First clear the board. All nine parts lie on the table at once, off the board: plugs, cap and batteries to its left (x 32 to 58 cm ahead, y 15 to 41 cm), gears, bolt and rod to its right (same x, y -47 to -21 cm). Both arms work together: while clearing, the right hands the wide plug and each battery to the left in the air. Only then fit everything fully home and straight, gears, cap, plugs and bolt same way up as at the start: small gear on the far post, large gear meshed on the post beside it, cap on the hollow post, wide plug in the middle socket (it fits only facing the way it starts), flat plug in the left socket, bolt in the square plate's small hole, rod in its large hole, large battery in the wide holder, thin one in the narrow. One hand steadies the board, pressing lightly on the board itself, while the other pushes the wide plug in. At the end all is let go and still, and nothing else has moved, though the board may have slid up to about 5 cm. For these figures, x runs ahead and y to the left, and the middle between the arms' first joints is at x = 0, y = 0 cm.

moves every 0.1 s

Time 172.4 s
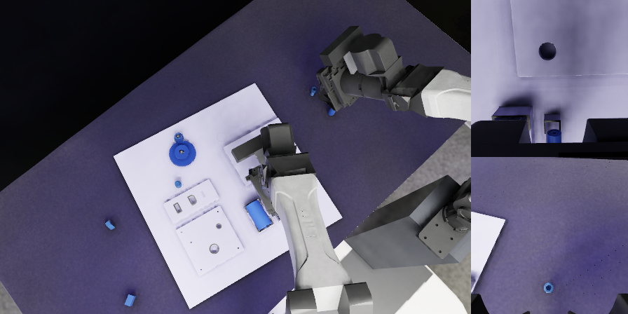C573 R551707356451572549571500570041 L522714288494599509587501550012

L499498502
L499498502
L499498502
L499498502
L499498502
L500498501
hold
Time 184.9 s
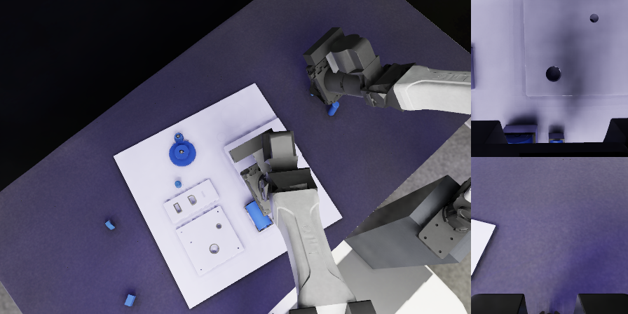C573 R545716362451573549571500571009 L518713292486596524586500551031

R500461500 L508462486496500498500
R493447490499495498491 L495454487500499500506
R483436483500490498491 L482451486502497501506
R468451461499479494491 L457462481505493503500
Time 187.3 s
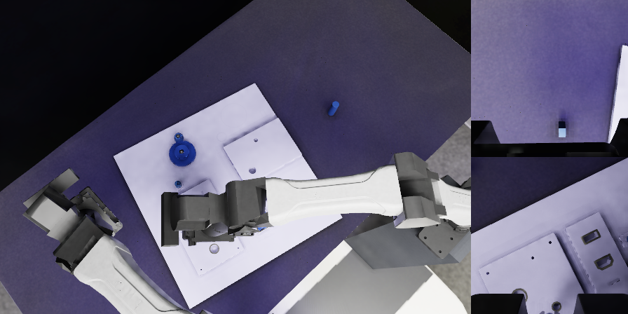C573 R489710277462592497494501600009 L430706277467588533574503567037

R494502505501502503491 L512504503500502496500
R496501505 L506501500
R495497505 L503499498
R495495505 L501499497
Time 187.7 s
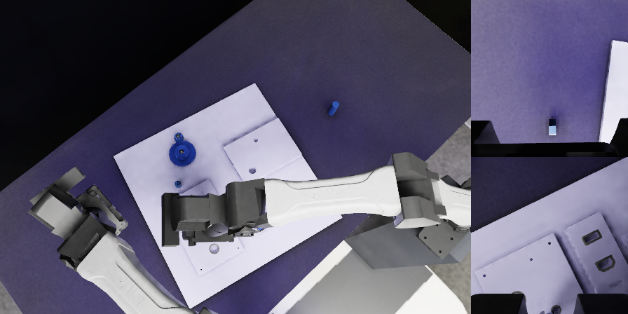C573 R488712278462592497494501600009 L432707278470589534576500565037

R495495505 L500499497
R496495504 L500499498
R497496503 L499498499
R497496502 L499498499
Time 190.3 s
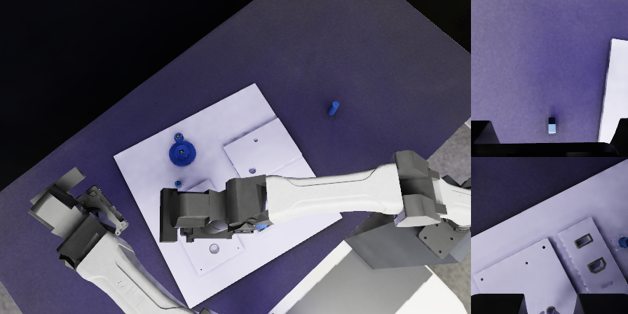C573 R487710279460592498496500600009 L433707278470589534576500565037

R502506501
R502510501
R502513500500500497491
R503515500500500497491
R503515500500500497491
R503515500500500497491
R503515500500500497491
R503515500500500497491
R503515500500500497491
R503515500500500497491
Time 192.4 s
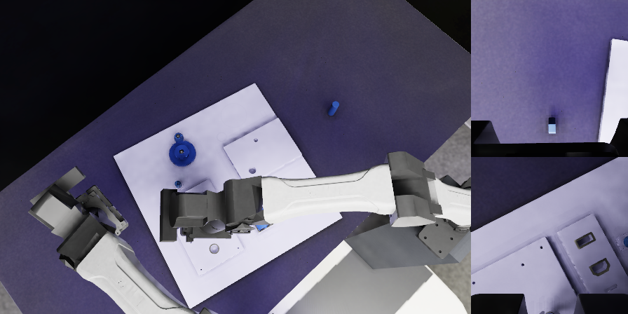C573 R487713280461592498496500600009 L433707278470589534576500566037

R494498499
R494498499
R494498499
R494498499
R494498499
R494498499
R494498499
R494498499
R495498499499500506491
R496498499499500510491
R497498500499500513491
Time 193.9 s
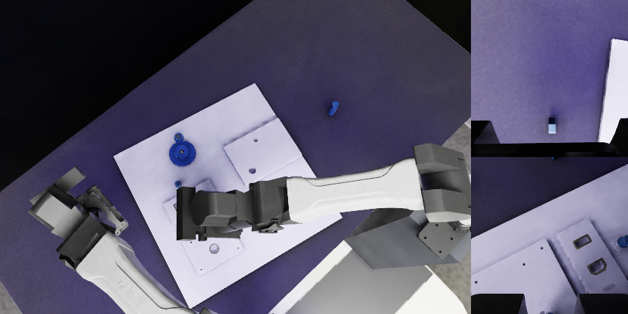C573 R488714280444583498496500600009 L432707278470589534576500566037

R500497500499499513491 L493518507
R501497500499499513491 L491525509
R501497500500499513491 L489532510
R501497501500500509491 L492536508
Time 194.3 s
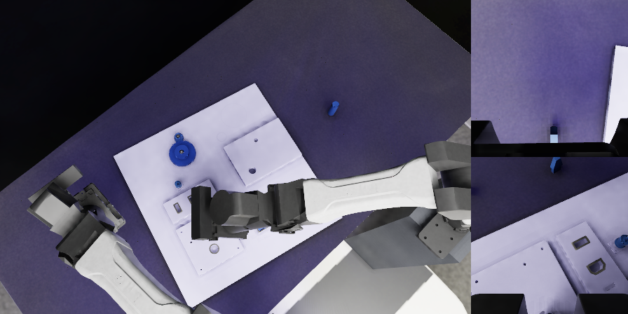C573 R488715280434575497496500600009 L430708279469588535575501566037

R501497501500500505492 L495533506
R502498501 L496526505
R502498501 L497520505
R502498501 L498518504
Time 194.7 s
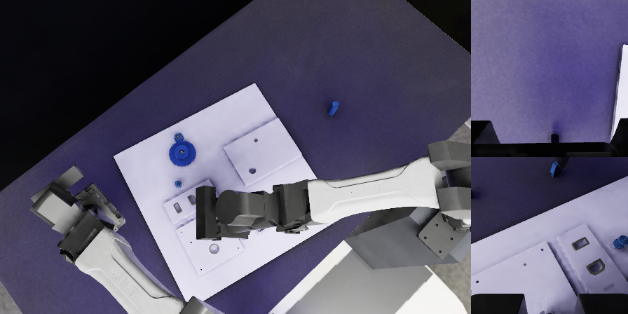C573 R488715280431572497496500600009 L429713280469589535575500566037

R502498501 L499518502
R502498501 L500519502
R502498501 L501519501
R502499501 L502517501
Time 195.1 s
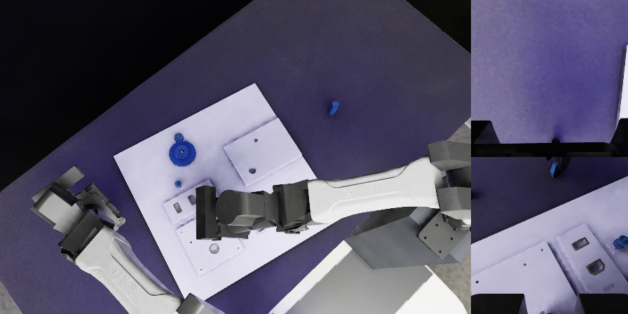C573 R488715280431572497496500600009 L429716281470589534575500566037

R502498501 L502511500
R502498501 L502504500
R502498501
R502498501 L502501500
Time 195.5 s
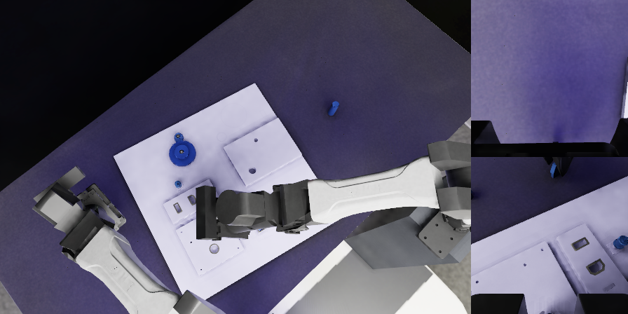C573 R488715280431572497496500600009 L428717281470589534575500566037

R502498501 L503501499
R502498501 L502501499
R502498501 L502501498
R502498501
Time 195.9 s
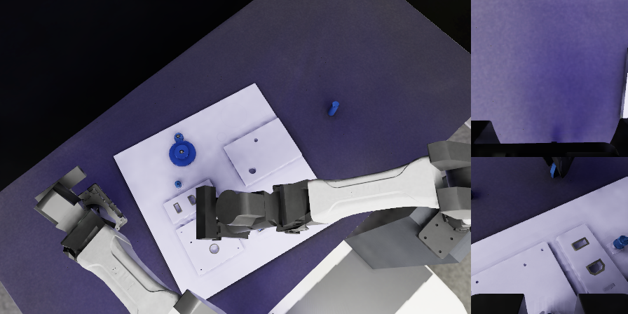C573 R488715280431572497496500600009 L429718281470589534576500566037

R502498501
R502498501
R502498501 L499498500
R502498501 L499498500
R502499501500500499528 L499498500
R502498500500500499528 L499498500
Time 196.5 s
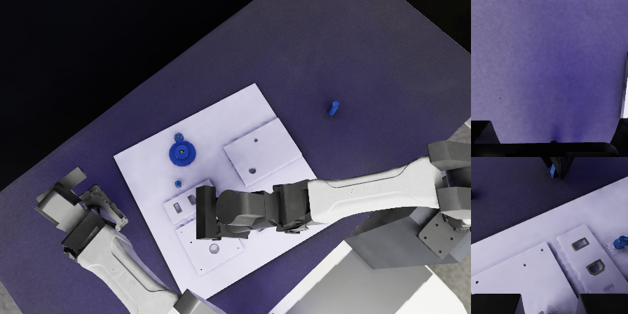C573 R488715280430572497496500600022 L429718281471589534576500566037

R502499500500500499525 L499498500
R503499501 L499498500
R504491501 L499498500
R504483501
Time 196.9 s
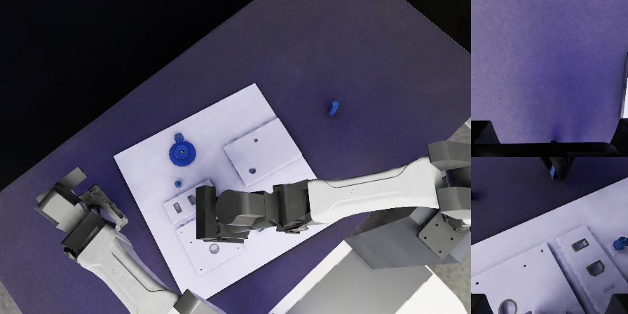C573 R488715280431572497496500600037 L429718281471589534576500566037

R503475501
R501466500 L499498500
R498456500
R497451500 L499498500
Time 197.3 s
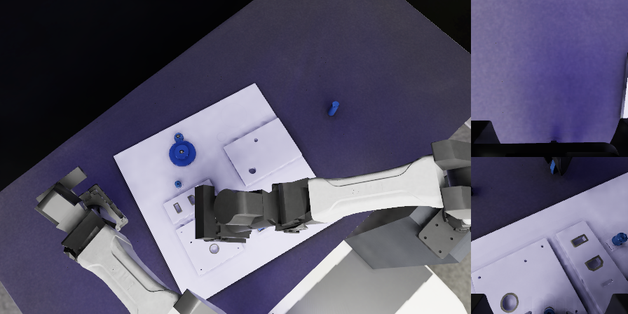C573 R489712280433575497496500600037 L429718281471589534576500566037

R503442505500502503507
R508436509500505503507
R528447527500517502505
R545461542500529502500
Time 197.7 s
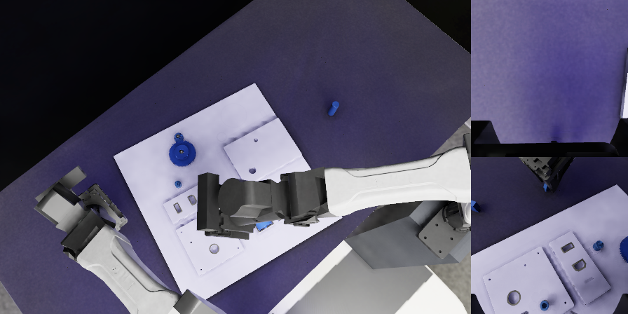C573 R493699283431573501503501600044 L429718281470589534576500566037

R561479555499539500500
R567493560499544498500
R566497561499545499500
R565496559500545500500
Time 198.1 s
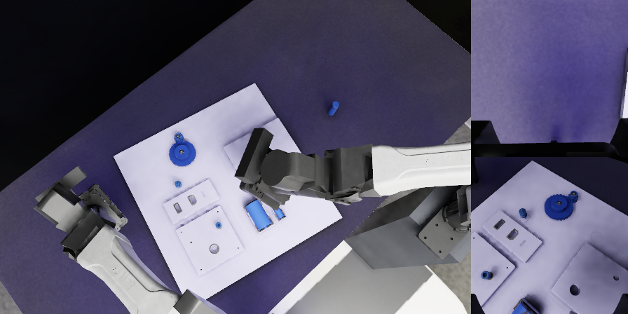C573 R513699301440575528542500591044 L429718281471589534576500566037

R565493558500539501500
R564490558501532502500
R565491557501520502500
R565492555501511501500
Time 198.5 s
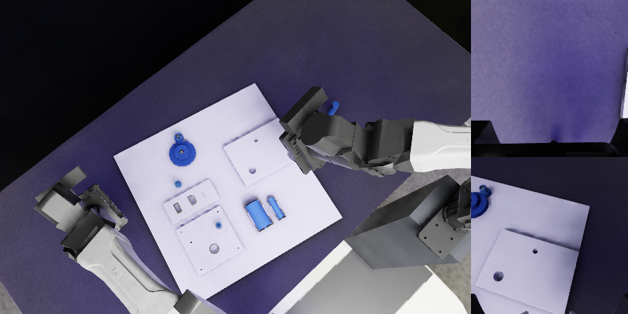C573 R531699319451575545568500573044 L429718281471589534576500566037

R562493552501503501500
R555493548502497502500
R549496544502493503500
R545500541502491503500
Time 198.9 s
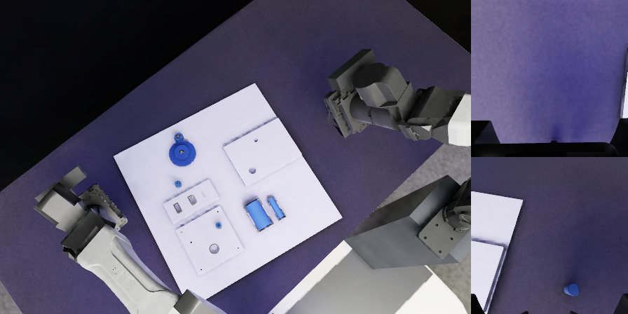C573 R556701340458575550576499565044 L429718281471589534576500566037

R525509524502490503500 L500499500
R507518509502490503500 L500497501
R492512497502490503500 L500497501
R488503497502492503500 L500498500
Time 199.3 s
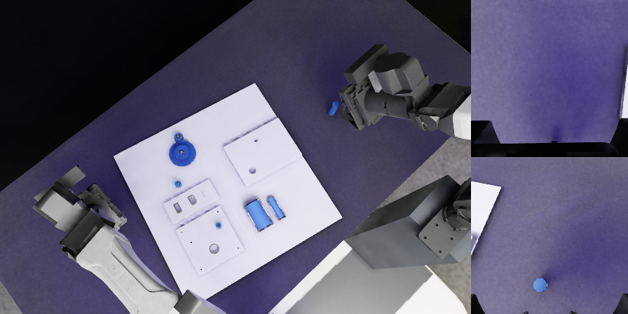C573 R563707345456576548573500568044 L429717281470589534576500566037

R489495500503495503500
R490492501503496503500
R493494499502496503500
R494495498501497502500
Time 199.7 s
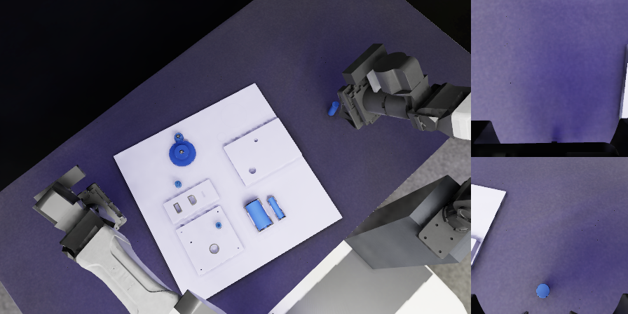C573 R562706345453574548572500570044 L429717281470589534576500566037

R495496498501497502500
R497497498
R499497499
R500497500
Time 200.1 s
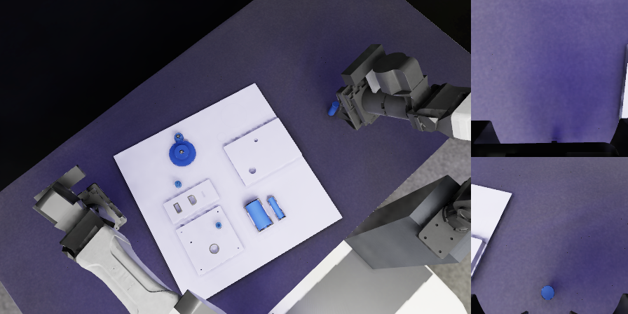C573 R561706345452574547570500571044 L429717281470589534576500566037

R500498500
hold
hold
hold
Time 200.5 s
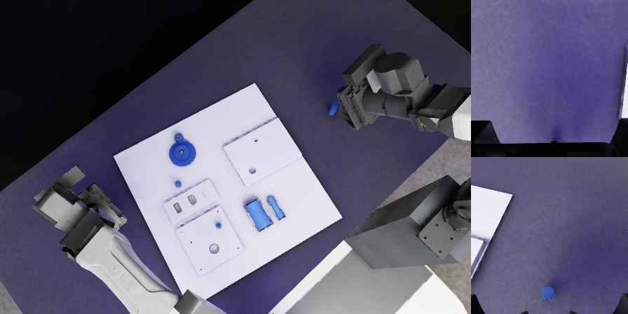C573 R561705345451573548570500571044 L429717281470589534576500566037

L501500500500501500463
L501501500500501500463
L501501500500501500477
L501501500500501500493
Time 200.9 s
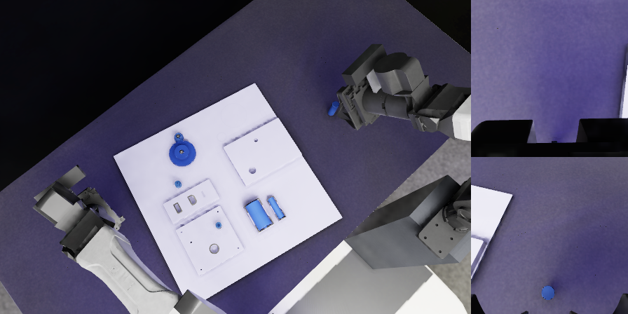C573 R561706345451573548570500571044 L429717281470589534576500566007

L500500500500501500493
L500500500500501500493
L500482499
L501463499
L510449501500501497493
L516438506502502495493
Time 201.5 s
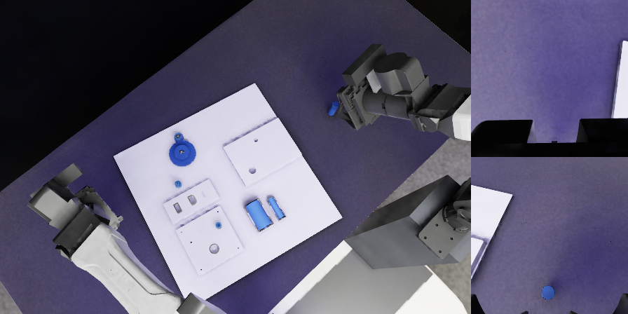C573 R561706345451573548570500571044 L430710280473591532576500565007

L541450512505506484493
L568468517506510471493
L590488520505513464493
L600498521504513462493
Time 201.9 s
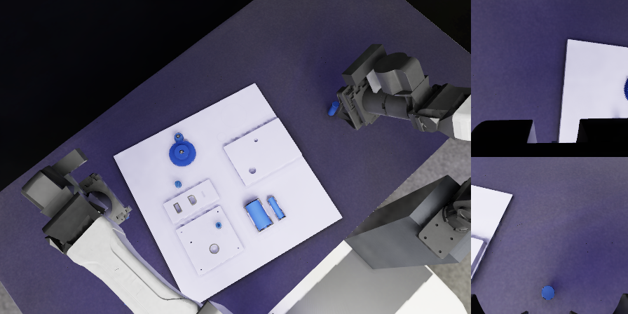C573 R561706345451573548570500571044 L444700285493592539580482557007

L585515518503508471493
L567526515502503481493
L538524510503500490493
L511516514506498498493
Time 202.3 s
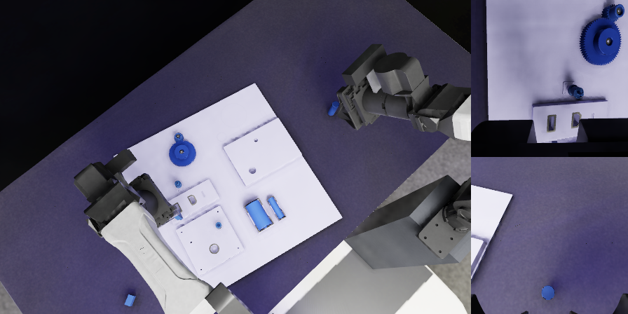C573 R561706345451573548570500571044 L467709285518593533577466554007

L494505518509497503493
L491502517508497504493
L493499514507498503493
L494498512506498502493
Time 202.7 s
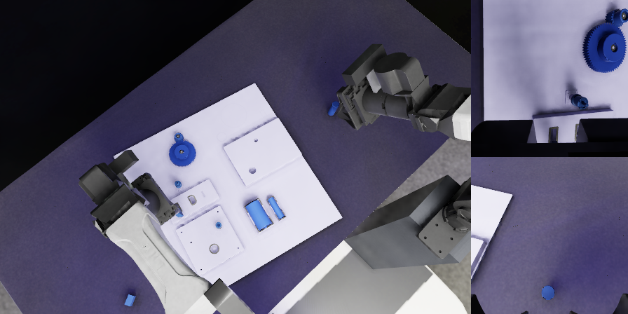C573 R561706345451573548570500571044 L466713287516592536577466553007

L495496510505499501493
L497495509505499500493
L498495509504499500493
L498495509504499500493
L498495508504499500493
L497495508504499500493
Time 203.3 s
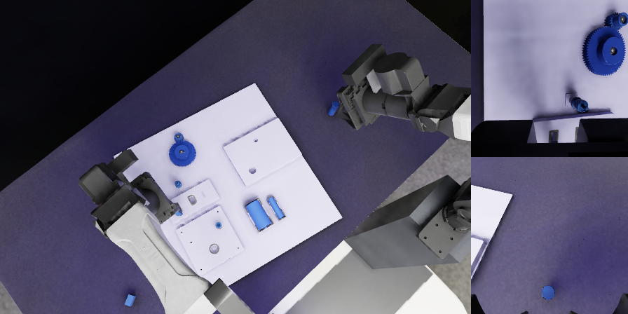C573 R561706345451573548570500571044 L466713288515591538577465553007

L497495508504499500493
L498496506503499500493
L498496504
L498497503
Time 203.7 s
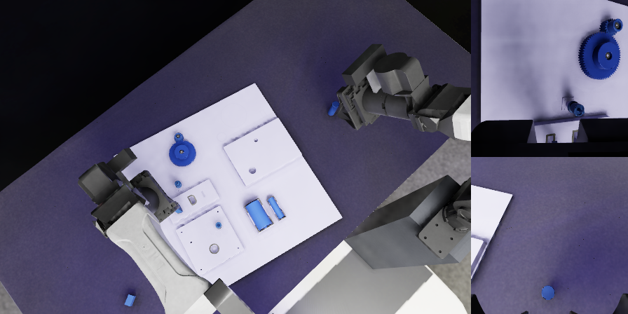C573 R561706345451573548570500571044 L466713290516590540577463553007

L498497502
L498498501
L499499500
hold
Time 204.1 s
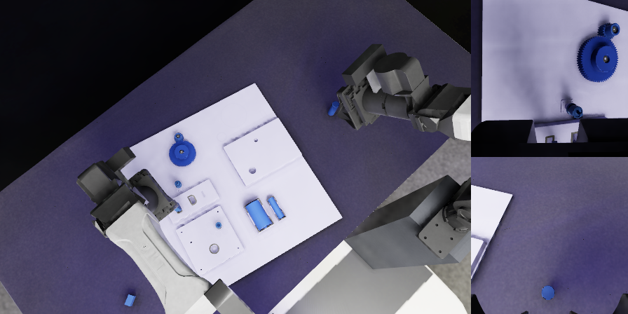C573 R561706345451573548570500571044 L465712290515590541577463553007

hold
hold
L499500498
L498500498
L498500498
L498500498
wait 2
L500503499
L501506498498500499493
L502509497
L502511497497500498493
L502511497497500498493
L502511497497500498493
L502511497497500498493
L502511497497500498493
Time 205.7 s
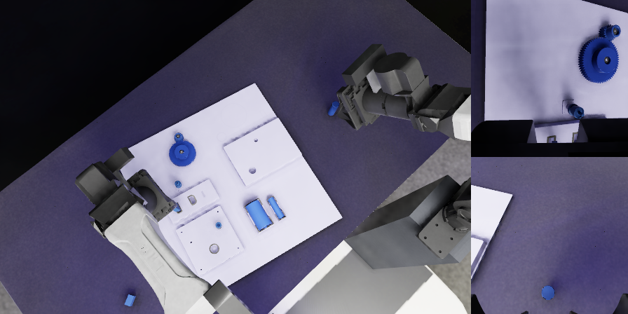C573 R561706345451573548570500571044 L465712290515590541577463553007

L502511497498500498493
L502509497
L502506498
L501504498
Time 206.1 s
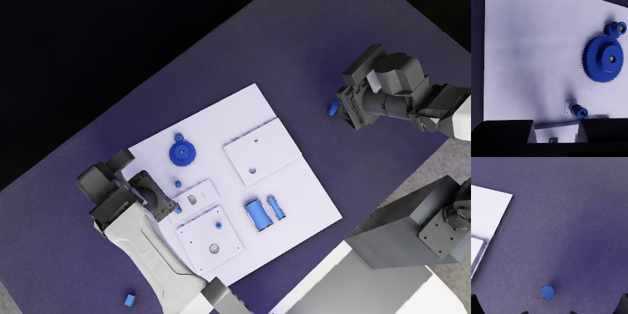C573 R561706345451573548570500571044 L465714290516590540576463553007

L501503498
L501503498
L501503498
L501503498
L502503498
L502502499
L502502499
L501502499
L502502499
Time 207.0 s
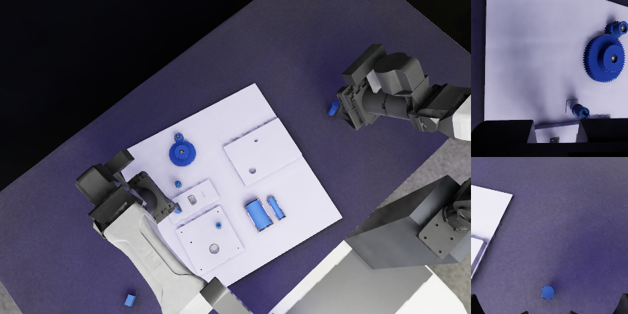C573 R561706345451573548570500571044 L465714290516590540576463553007

L501502499
L501502499
L500502500
L498502500500499501493
L495502500
L494502501501499502493
L492502501501499503493
L490502501501498504493
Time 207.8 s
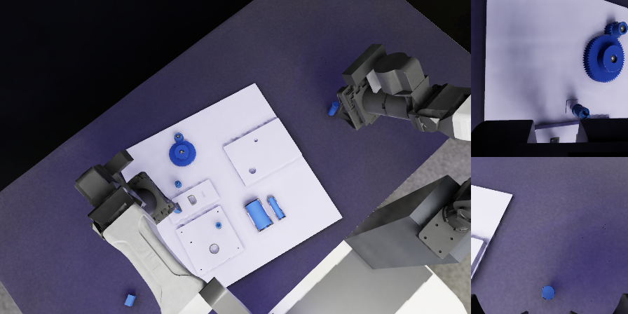C573 R561706345451573548570500571044 L465714290517590541575462553007

L490501502501499504493
L490501502501499504493
L491501502500499504493
L490501502500499505493
L490501502500499505493
L490501502500499505493
L491501502501499504493
L491501502501499504493
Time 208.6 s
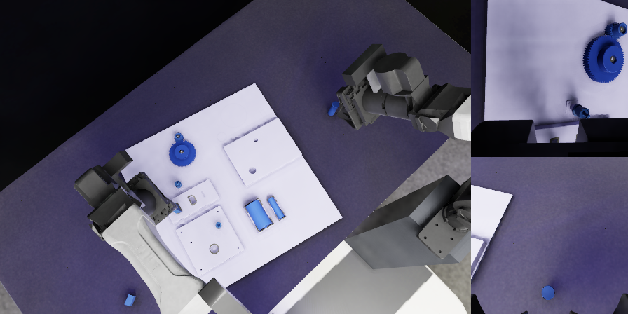C573 R561706345451573548570500571044 L465714290517589542575461554007

L491501502500499504493
L492501501500499504493
L492501501500500504493
L493501501500500508493
L494501501500501512493
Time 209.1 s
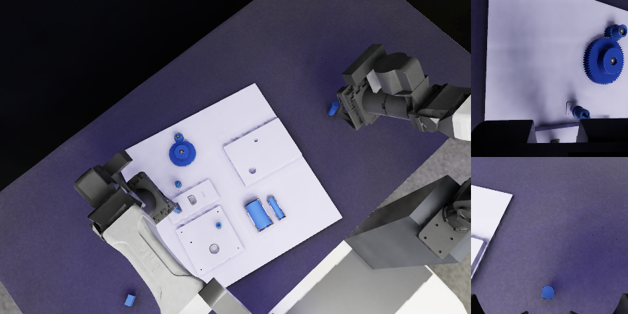C573 R561706345451573548570500571044 L465714290516589542575461554007

L495501501499501515493
L494501501498501517493
L494502500497501518493
L494502500497501518493
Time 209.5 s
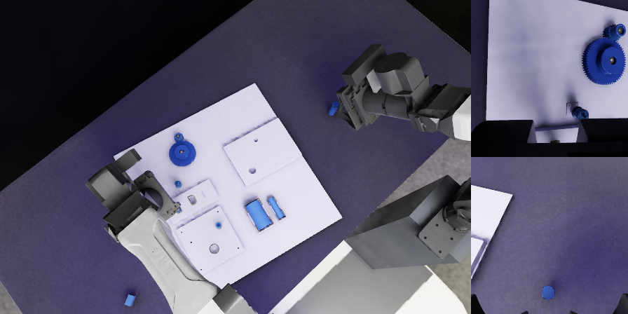C573 R561706345451573548570500571044 L465714290504590542580472552007

L495502500497501518493
L495502499497501517493
R495507505 L495502499498501517493
R489514510 L496501500498501517493
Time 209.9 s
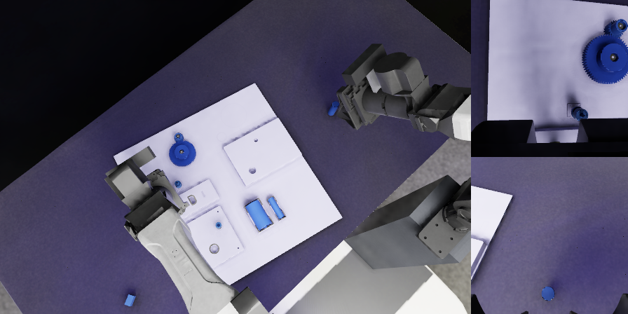C573 R560706345451573548570500571044 L465715290491591540584485551007

R486520513 L497499501498502516493
R486521513 L497498501498502516493
R487513512 L499500500499501511493
R487508512 L501501500500501507493
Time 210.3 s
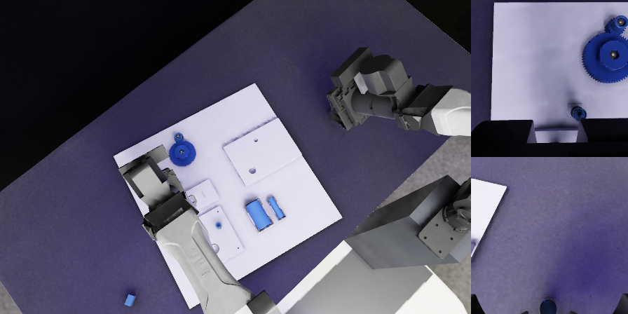C573 R558713348452575546570500571044 L466716290480590539586498551007

R489504510 L503501500500501504493
R491503508 L504502500
R493501505 L504502500
R495500504 L504502500
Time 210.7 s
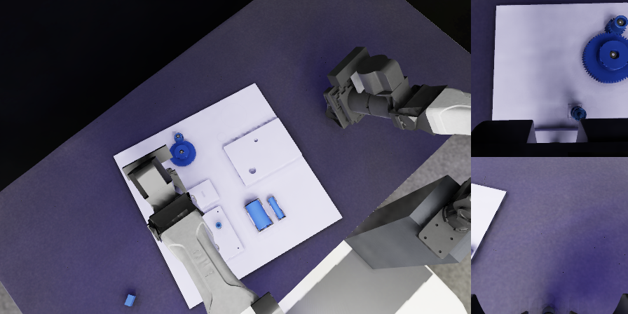C573 R556714349451573547570500572044 L466716290477589539586500551007

R496500503 L504501500
R497501503 L504501500
R497501502 L504501500
R497501502 L504502500
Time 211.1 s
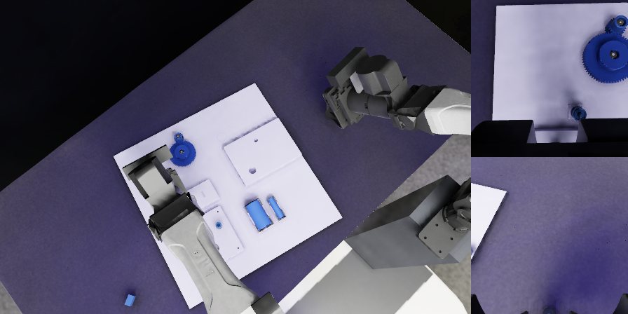C573 R556715349451574547570500572044 L466716290477589539586500551007

R497499502 L504502500
R497497503 L504502500
R497496503 L504501500
R498497502 L504502500
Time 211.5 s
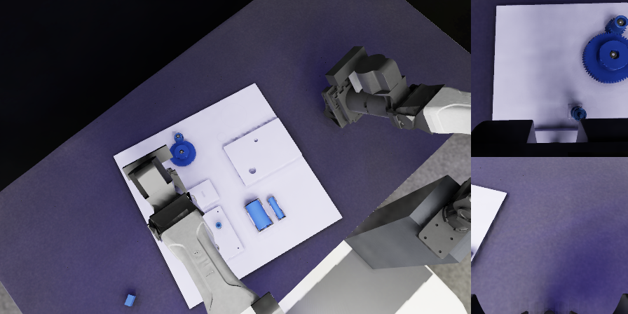C573 R555714350451573547570500572044 L466716290477589539586500551007

L504502500
L504501500
L504501500
R501501499499500499460 L504501500
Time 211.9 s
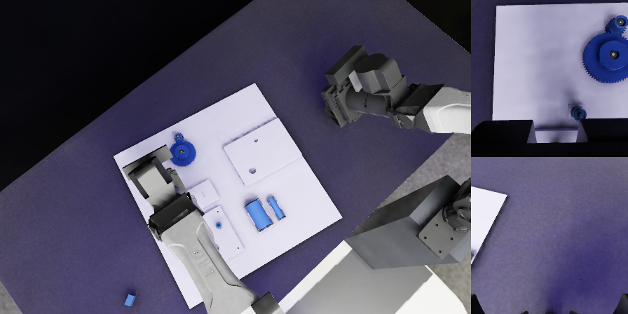C573 R555714350451573548570500572037 L466716290477589539586500551007

R501501499499500499460 L504501500
R501501499499500499470 L504501500
R501502499499500499488 L504502500
R502502499499500499488 L504501500
R502502499499500499488 L504501500
R501501499 L504502500
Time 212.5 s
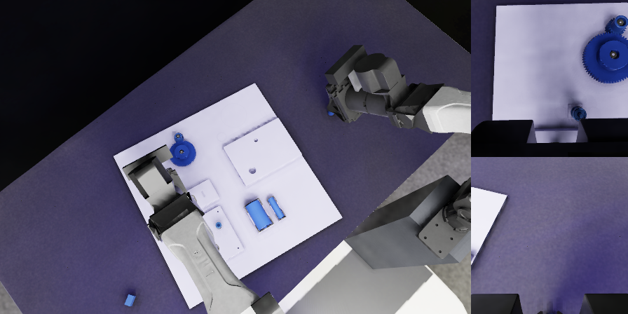C573 R555714350451573548570500572013 L466716290477589539586500551007

R502501499 L504502500
L504502500
L504501500
L504501500
L504502500
L504502500
L504502500
L504501500
L504501500
L504501500
L504501500
L504502500
L504501500
L505501500
L504501500
L504502500
L504501500
L504502500500501499523
L504502500500501499523
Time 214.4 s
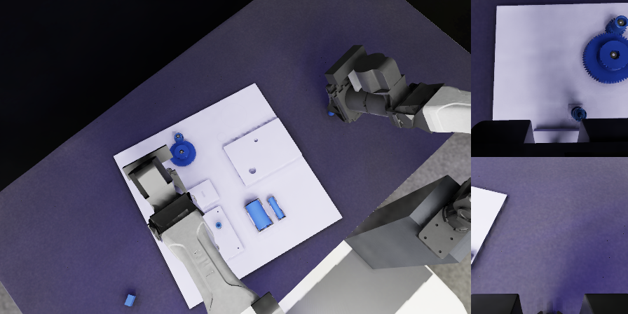C573 R555714350451573547570500572013 L465716290475589538586502551019

L504501500500501499520
L510501502500503496500
L511493502501503495500
L512484502501503495500
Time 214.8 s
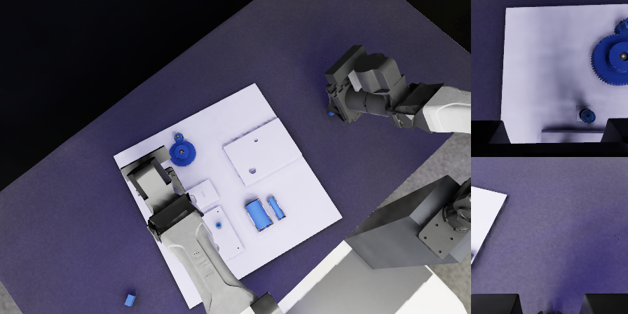C573 R555714350451573547570500572013 L464716290473589538585504552029

L511475501501503495500
L511467501501503496500
L511458501501503496500
L512453500501502496500
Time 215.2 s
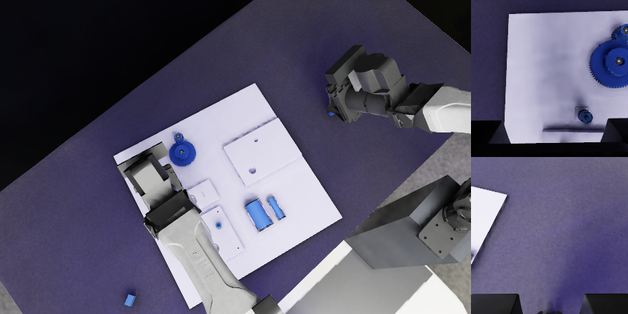C573 R555714350451573547570500572013 L463712290473589537585504552029

L510450492501495496511
L507449485502487496511
R500482499 L504460476502475496506
R500463499 L501471471502464495500
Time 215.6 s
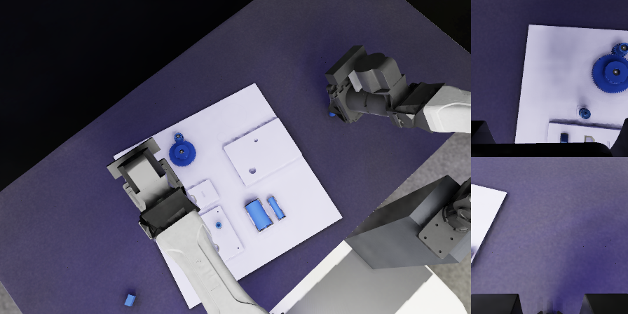C573 R556714349453575546570500572013 L462702288468588535577503563041

R492449493500496499490 L497480466502457495500
R480438490503492501490 L496487462501454495500
R463453471502480498490 L498490460501452494500
R454474453499470494490 L498490460502452495500
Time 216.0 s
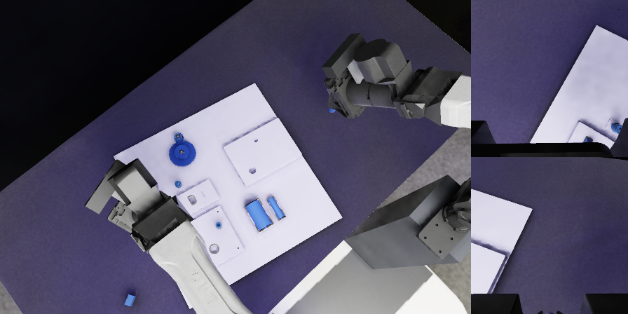C573 R551699345450576542564500577013 L457701281457588521548503588041

R449492441497464490490 L498489461503451496500
R447501438496462488490 L499488461503451496500
R445502439497461488490 L499488462503451496500
R443499440497460490490 L499487463503451496500
